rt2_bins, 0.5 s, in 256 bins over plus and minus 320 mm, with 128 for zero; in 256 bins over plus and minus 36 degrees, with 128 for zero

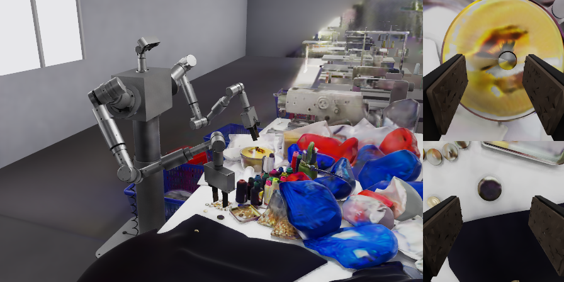R 484 -320 88, 4 5 -100, 86 -50 1, 53. L 488 294 180, 34 0 -94, 1 -100 0, 44. Camera 933 -1678 887, -32 88 -34, 94 34 0

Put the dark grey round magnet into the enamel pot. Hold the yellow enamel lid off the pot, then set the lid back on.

0 130 130 120 128 128 129 85 130 126 124 128 128 128 112
